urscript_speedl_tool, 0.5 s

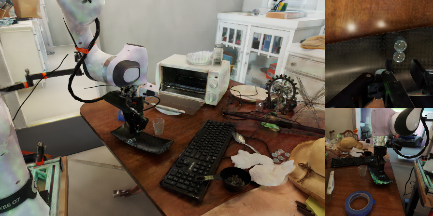R -118 496 736, -8 100 -5, -70 -2 71, 31. Camera 542, -1 46 89, 100 1 0

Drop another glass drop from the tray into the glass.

speedl(in_tool([0.000, 0.001, 0.000, 0.00, 0.00, 0.00]), a=5)
rq_move(166)
